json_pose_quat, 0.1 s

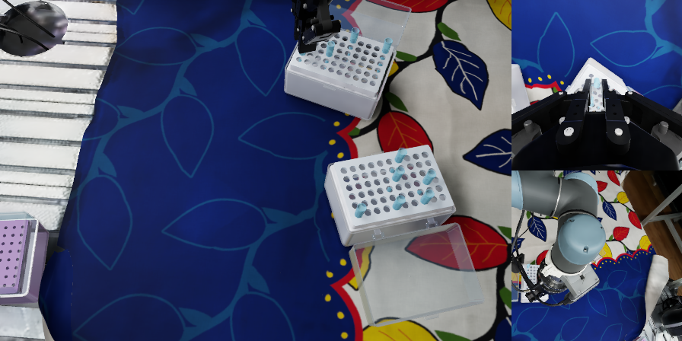R 677 -205 88, -1 1 -100, 29 -96 -1, 17. Camera 706 218 564, 3 -45 -89, -100 -7 0
{"arm": {"position": [0.677, -0.205, 0.088], "rotation": [0.004, -0.989, -0.147, 0.004], "gripper": 0.017}}

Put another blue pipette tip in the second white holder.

{"arm": {"position": [0.678, -0.205, 0.098], "rotation": [0.002, -0.989, -0.148, 0.002]}}
